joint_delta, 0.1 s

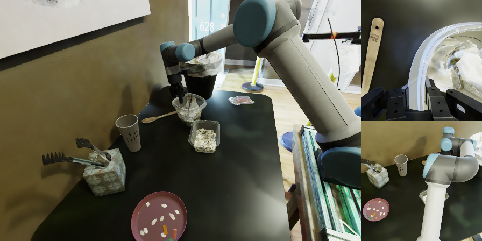R joints -208 -41 64 -99 -90 87, 694 -222 129, -22 11 -97, -87 42 25, 8. Camera 342 555 627, 33 -73 -60, -92 -38 -6

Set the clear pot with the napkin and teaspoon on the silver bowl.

R500502502498500500492
